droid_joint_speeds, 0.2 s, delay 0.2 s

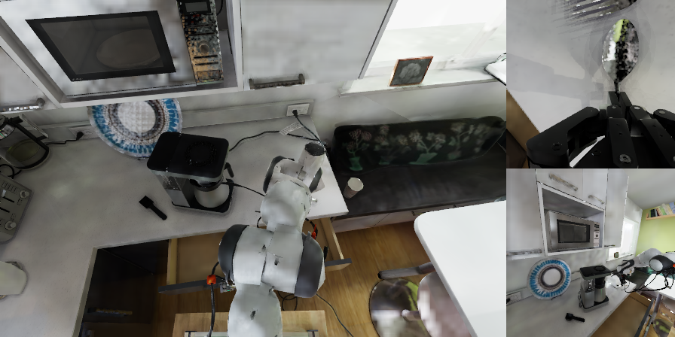R joints -4 28 -17 -105 11 133 84, 609 -216 25, 0 0 -100, 93 -37 0, 7. Camera 110 -3 1000, 55 0 -84, 0 -100 0

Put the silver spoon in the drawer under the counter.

[-0.03, -0.59, -0.09, -0.79, -0.17, 0.19, -0.66, 1.00]
